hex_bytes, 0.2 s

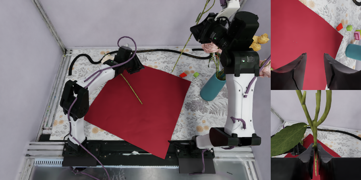R 219 436 523, -39 12 91, 90 25 35, 3. L 8 780 598, 49 63 61, 78 -62 2, 34. Camera 950, -2 87 50, 100 3 0

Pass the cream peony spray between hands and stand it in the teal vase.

87F9F67256877F46CFFFF7836128C4AFB7307369DB
